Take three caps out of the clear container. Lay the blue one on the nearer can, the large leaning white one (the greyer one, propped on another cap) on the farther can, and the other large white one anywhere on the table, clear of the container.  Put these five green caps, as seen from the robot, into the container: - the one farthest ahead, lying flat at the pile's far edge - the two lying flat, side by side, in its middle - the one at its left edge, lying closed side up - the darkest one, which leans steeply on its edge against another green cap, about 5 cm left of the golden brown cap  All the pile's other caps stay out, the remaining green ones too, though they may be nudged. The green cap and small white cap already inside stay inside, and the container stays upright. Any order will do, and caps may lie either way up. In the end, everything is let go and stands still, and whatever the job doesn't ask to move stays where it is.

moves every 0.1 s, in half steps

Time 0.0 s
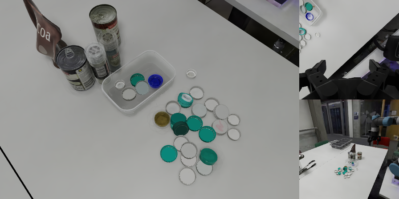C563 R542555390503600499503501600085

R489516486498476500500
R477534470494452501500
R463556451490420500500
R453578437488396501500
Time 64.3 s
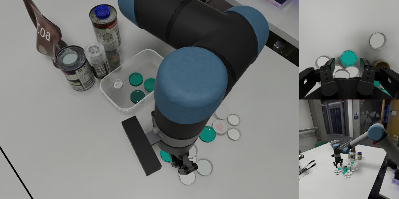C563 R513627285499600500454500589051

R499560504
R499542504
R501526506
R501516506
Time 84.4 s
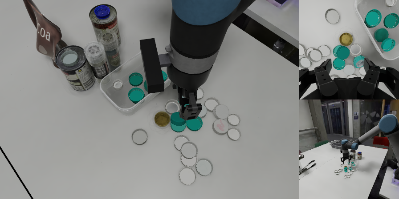C563 R522614310501600501479499598064

R599508456498436502500
R556504475498462502500
R526500490498480502500
R510498498500492502500
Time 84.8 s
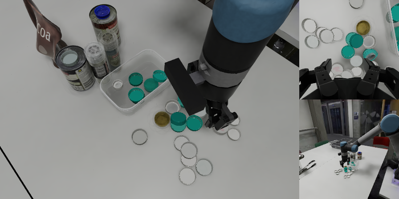C563 R531615306500600500459500591064

R504496499
R500496502
R500496502
R498496500
R498494500
R500496500
R500496500
R500496500
R500496500
R500496500
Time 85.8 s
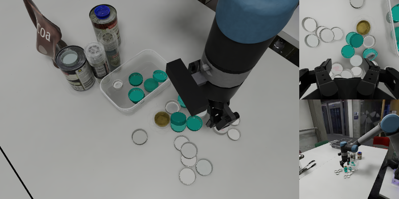C563 R531615306499600501458499591064

hold
hold
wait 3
R493536497
R485570495498500498500
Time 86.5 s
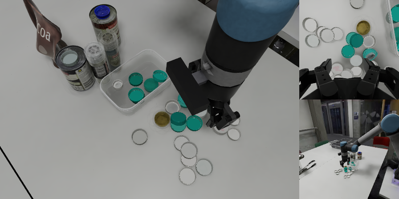C563 R531615306499600500458499591064

R487600497
R492622500
R496612501
R500596502
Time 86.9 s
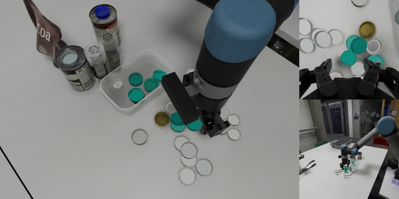C563 R530626305499600499458501591064

R501572504
R501552504
R501538504
R501528504
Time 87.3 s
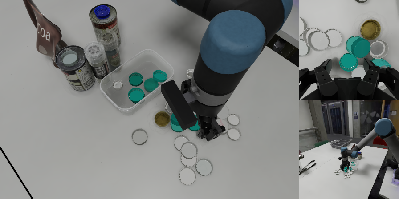C563 R530631305499600499458501591064

R503520503
R503518503
R503514503502500498460
R503512503502500498460
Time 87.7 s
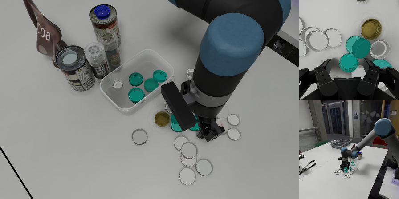C563 R530632305499600499458501591064

R501510504502500498460
R500506502
R500504502502500500460
R500502502502500500463
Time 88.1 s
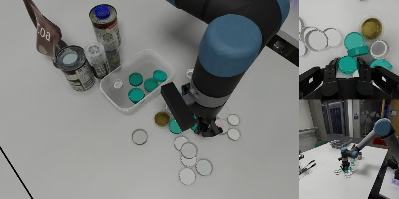C563 R530633305500600499458501591036

R501450504502500500464
R501404504502500500464
R500374502500500500464
R498354498
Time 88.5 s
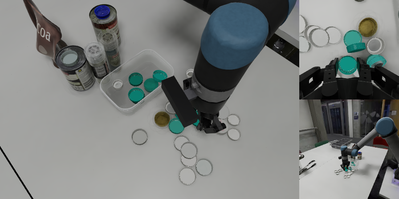C563 R530626306501600501458500591036

R497392497
R495434497
R495464497
R495478495
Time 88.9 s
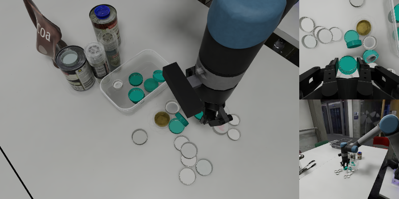C563 R531618306501600501458500591036

R495482495
R495484495
R495484495
R495484495
R497484495
R497486495
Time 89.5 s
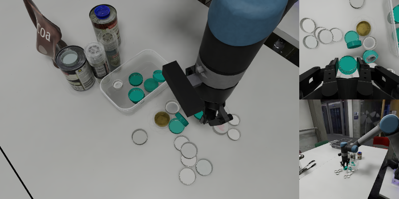C563 R530617306500600500458500591036

R497490497
R500496498
hold
hold
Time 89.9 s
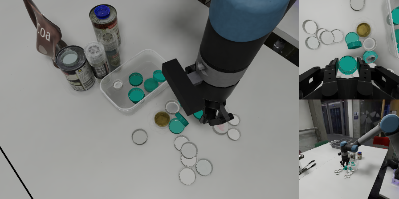C563 R530616306500600499458501591036

R502504502
R502504502
R502504502
R502504502
R502504502
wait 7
R468504532502514500490
R436504563502526500490
R396506605502542500490
R364504636500554500490
R346502655500560502490
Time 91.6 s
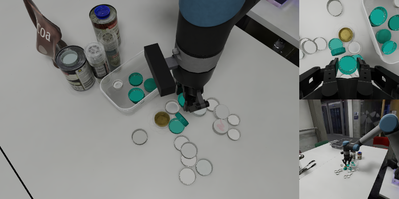C563 R520617316501600500472500596036

R338502665500564502490
R345502659500560502490
R353502651500554502490
R395512609500548502490
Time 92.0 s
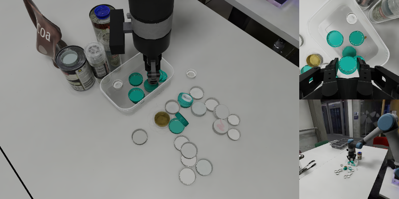C563 R502619335501600501496499600036

R431522568500544502490
R466548532500528502490
R492576508500514502490
R500570500
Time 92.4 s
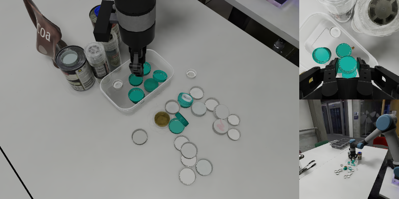C563 R496623340500600501510499600036

R502554500
R502534500
R502520502
R500510502500500498514
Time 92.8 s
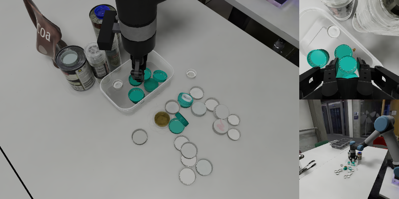C563 R496628340500600501510499600036

R500500502500500498509
R500496500500500498509
R500494500500500500509
R500494500500500500509
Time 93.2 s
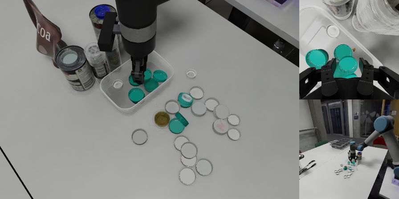C563 R496629340500600501510499600046

R500492500
R498492500
R498492500
R498492500
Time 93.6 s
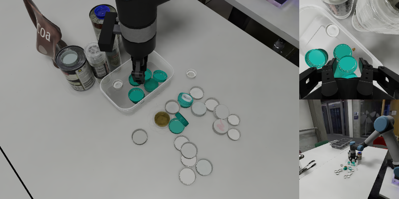C563 R497629340500600501510499600045

R498492498
R496492499
R496492499
R496494499
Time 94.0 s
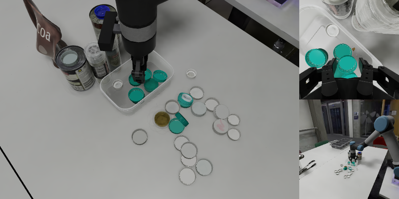C563 R497629340500600501510499600045

R498496498
hold
hold
R502464500
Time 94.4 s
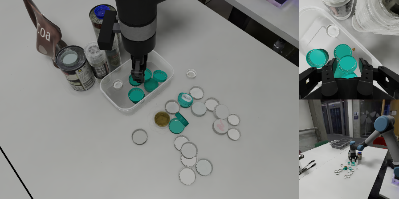C563 R496628340500600501510499600045

R506428499
R524382507
R544346513
R562328519500500498524
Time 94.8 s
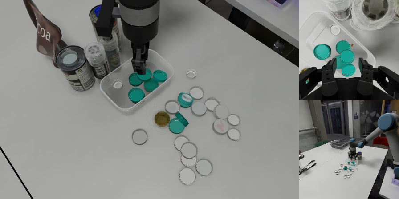C563 R498616341500600500510500600045

R575320524500500498524
R573342525500500498524
R566366522500500498524
R549412516500500498512
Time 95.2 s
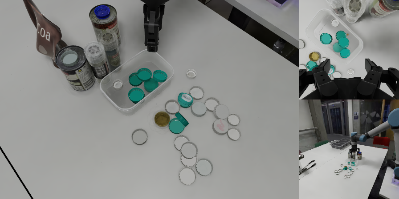C563 R505596344499600500510500600069

R533452511
R520480506
R513494503
R509502502
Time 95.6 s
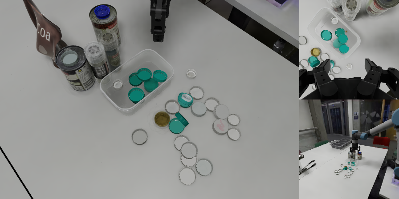C563 R508591344499600500510500600068

R508504500
R508506500
R506506501
R506506501
R504504501
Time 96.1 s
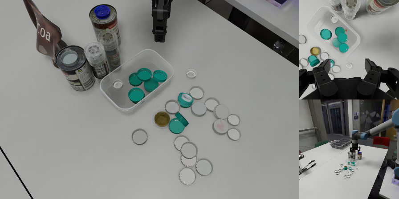C563 R509591345500600500510500600068

hold
hold
hold
hold
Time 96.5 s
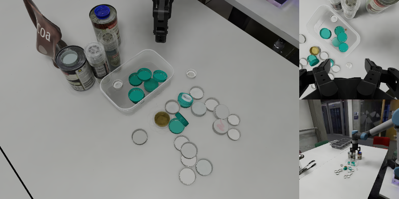C563 R509591345501600500510500600068

hold
hold
hold
hold
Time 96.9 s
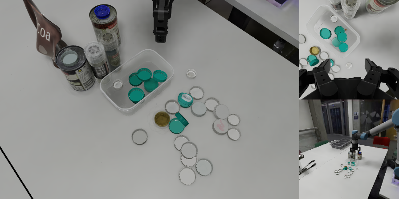C563 R509591345501600500510500600068

hold
hold
hold
hold
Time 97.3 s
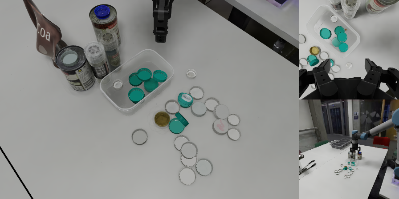C563 R509591345501600500510500600068

done
